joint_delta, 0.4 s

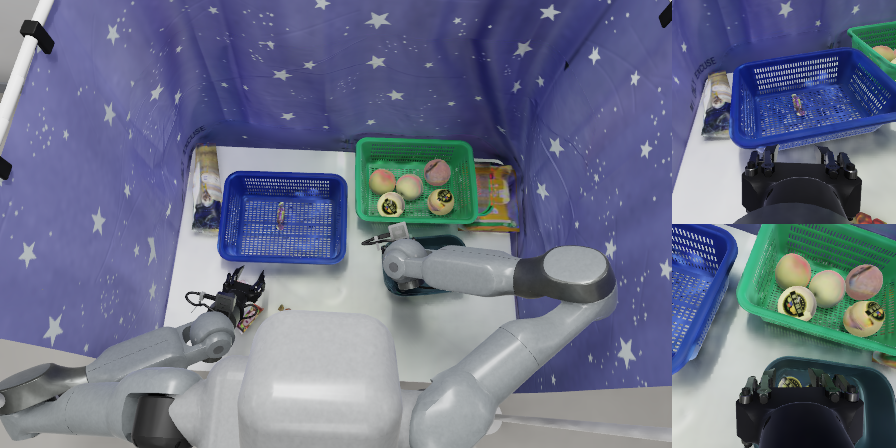R joints 38 40 -105 118 125 -14 51, 445 -210 117, 40 -4 -91, 28 -94 17, 49. L joints 65 -24 19 -133 -65 17 -53, 347 183 131, 72 -11 -68, -19 -98 -4, 55. Camera 29 -48 1416, 34 1 -94, 5 -100 1

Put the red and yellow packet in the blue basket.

R500500500500500500500499 L618670570524616345667501
